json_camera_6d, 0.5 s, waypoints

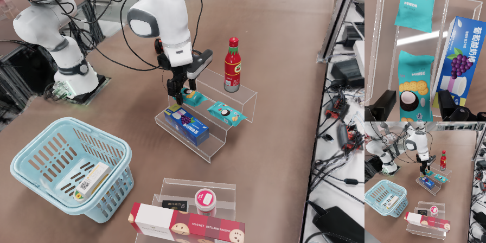R 17 -93 914, 15 67 72, -57 66 -49, 64. Camera 734, -12 -66 -74
{"arm": {"position": [0.017, -0.093, 0.914], "rotation": [0.805, 0.341, -0.486, -0.574, 0.655, -0.491], "gripper": 0.064}}

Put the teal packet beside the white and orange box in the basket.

{"arm": {"position": [0.017, -0.092, 0.916], "rotation": [0.804, 0.341, -0.486, -0.574, 0.655, -0.490], "gripper": 0.013}}
